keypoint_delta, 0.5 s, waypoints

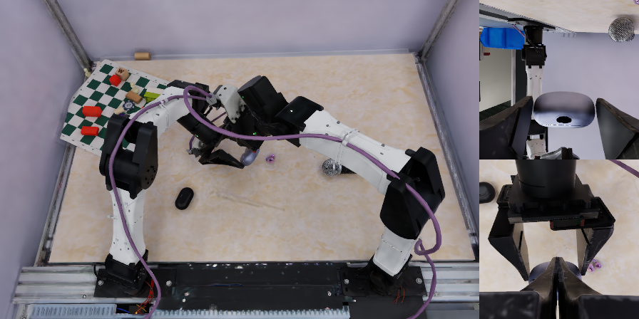R -28 781 468, -57 75 34, 51 0 86, 0. L -19 835 457, 71 58 -41, 45 8 89, 65. Camera 960, -3 88 47, 100 4 0

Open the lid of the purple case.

R501504499500500499500500499 L500502500481498462518503534
